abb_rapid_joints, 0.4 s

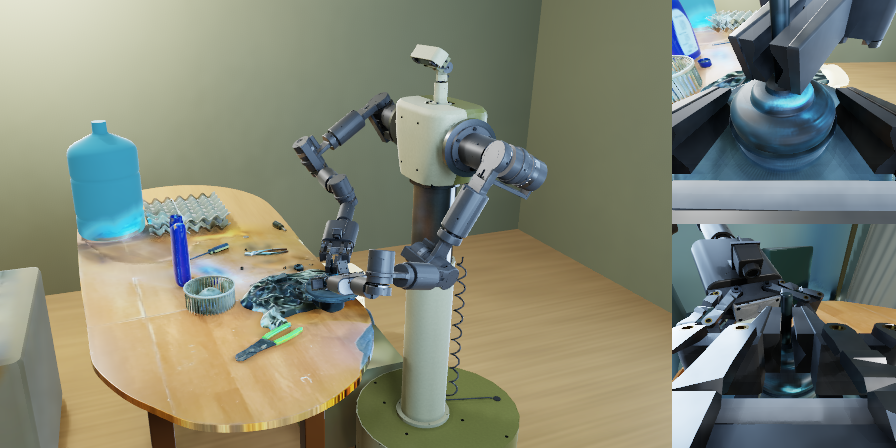R joints -33 96 0 -81 -7 29 68, 424 211 179, 47 85 -23, 88 -48 1, 8. L joints -117 -96 67 -87 -62 118 78, 424 204 139, 0 -94 -33, -100 0 -1, 73. Camera 944 1678 871, -32 -88 -34, -94 34 0
T_ROB_R: MoveAbsJ [-33.1,96.3,0.1,-81.4,-7.5,29.3,67.6], vmax, fine, tool0;
T_ROB_R: g_MoveTo 7.5;
T_ROB_L: MoveAbsJ [-116.5,-95.9,66.9,-87.2,-62.0,118.0,78.5], vmax, fine, tool0;
T_ROB_L: g_MoveTo 72.6;

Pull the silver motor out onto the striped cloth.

T_ROB_R: MoveAbsJ [-31.5,96.1,0.6,-83.0,-6.8,29.2,67.9], vmax, fine, tool0;
T_ROB_R: g_MoveTo 0.0;
T_ROB_L: MoveAbsJ [-116.7,-96.0,67.0,-87.5,-60.9,118.6,77.9], vmax, fine, tool0;
T_ROB_L: g_MoveTo 32.1;
